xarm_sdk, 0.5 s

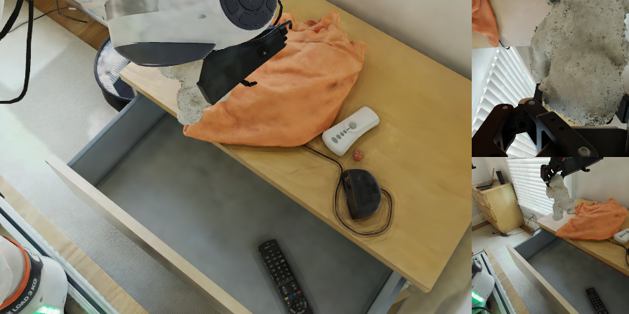R 469 23 280, 18 59 -79, -98 15 -11, 70. Camera 131 -400 912, 33 28 -90, 65 -76 0
arm.set_servo_cartesian([468.6, 22.8, 279.9, -172.2, 37.1, -94.1])
arm.set_gripper_position(673)

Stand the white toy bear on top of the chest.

arm.set_servo_cartesian([546.9, 129.7, 264.3, -170.2, 50.0, -92.6])
arm.set_gripper_position(280)
